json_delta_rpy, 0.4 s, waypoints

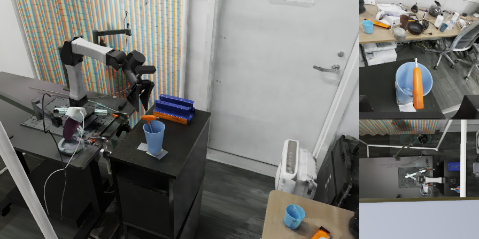R 446 -91 180, 70 -49 -52, -38 -87 30, 44. Camera 982 -1000 872, -30 76 -58, 93 38 2

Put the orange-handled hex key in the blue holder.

{"arm": {"position": {"x": 32.0, "y": -19.0, "z": -23.8}, "rotation": {"roll": 0.8, "pitch": 0.3, "yaw": 3.4}, "grip": 0.50}}
